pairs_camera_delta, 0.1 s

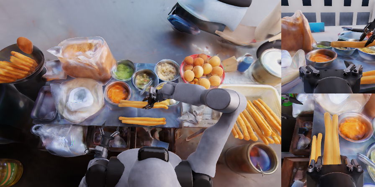R 17 80 1162, -52 32 79, 5 -91 41, 53. L -194 200 1109, 19 -75 63, 98 18 -9, 90. Camera 1264, 0 -44 -90

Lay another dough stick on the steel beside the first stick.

R: position x=-11 y=+2 z=-4 rotation rx=+0.1 ry=-1.2 rz=-0.2 grip=-4 | L: position x=+0 y=+0 z=+0 rotation rx=+0.0 ry=-0.1 rz=+0.0
